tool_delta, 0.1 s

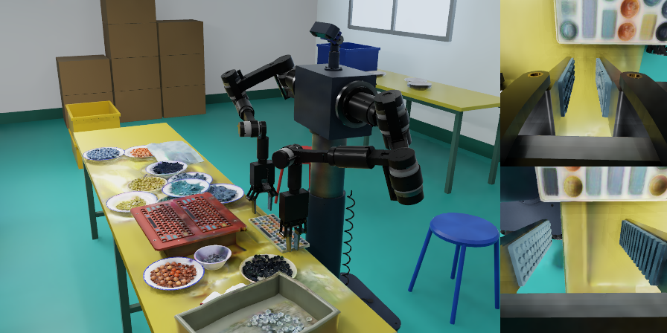R 48 871 1871, 0 100 1, -90 0 -43, 62. L 149 864 1551, 0 100 1, 90 0 43, 20. Camera 899, 0 34 94, 100 0 0

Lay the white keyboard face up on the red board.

R501500502500501499502 L501500502500500500502
